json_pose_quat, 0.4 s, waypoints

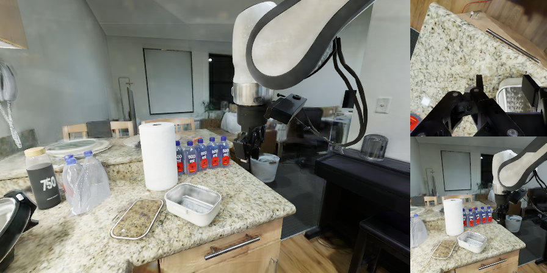R 423 83 222, 14 -16 -98, -37 91 -20, 52. Camera 99 383 401, 87 -42 -24, -44 -90 -2
{"arm": {"position": [0.423, 0.083, 0.222], "rotation": [0.052, -0.195, 0.975, -0.094], "gripper": 0.052}}

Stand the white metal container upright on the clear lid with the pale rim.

{"arm": {"position": [0.504, 0.221, 0.123], "rotation": [0.018, -0.261, 0.964, -0.050], "gripper": 0.051}}
